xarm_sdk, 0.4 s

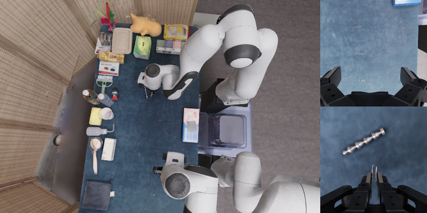R 467 -195 53, 1 2 -100, -19 -98 -2, 7. L 338 245 326, 3 2 -100, -100 3 -3, 85. Camera 394 123 1225, 2 -18 -98, -99 -11 0
right.set_servo_cartesian([466.6, -194.7, 52.6, -178.9, -0.2, -10.8])
right.set_gripper_position(72)
left.set_servo_cartesian([338.5, 244.9, 326.4, -178.5, 1.2, -91.9])
left.set_gripper_position(850)

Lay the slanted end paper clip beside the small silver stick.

right.set_servo_cartesian([477.9, -196.4, 32.6, -180.3, 0.2, -11.3])
right.set_gripper_position(5)
